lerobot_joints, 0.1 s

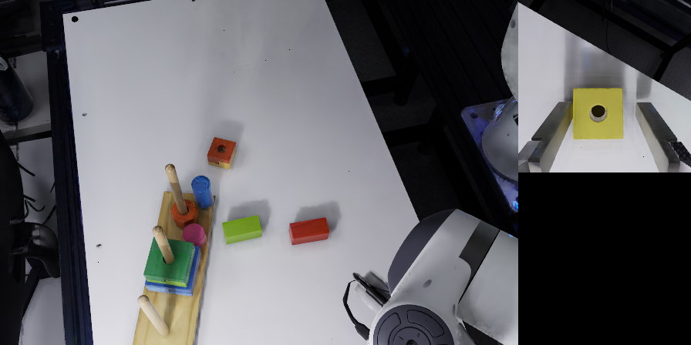R joints 7 19 30 -137 -5 131 -125, 294 254 24, -37 -17 -91, -50 87 4, 69. Camera 575 371 815, -12 -47 -87, -97 24 0
{"j1.pos": 6.9, "j2.pos": 19.3, "j3.pos": 30.0, "j4.pos": -136.7, "j5.pos": -4.5, "j6.pos": 130.5, "j7.pos": -124.6, "grip.pos": 88}

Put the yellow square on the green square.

{"j1.pos": 8.3, "j2.pos": 19.1, "j3.pos": 29.0, "j4.pos": -137.8, "j5.pos": -7.5, "j6.pos": 131.8, "j7.pos": -121.8, "grip.pos": 89}
